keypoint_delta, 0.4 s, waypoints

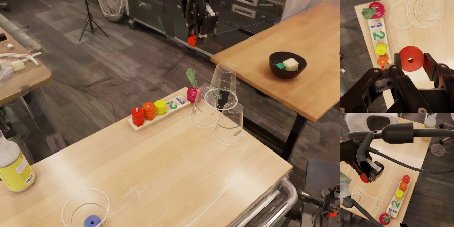R 63 327 611, 2 100 7, 44 5 -90, 36. Camera 620, 0 69 72, 100 0 0

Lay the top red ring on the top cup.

R583530487505503477489498493
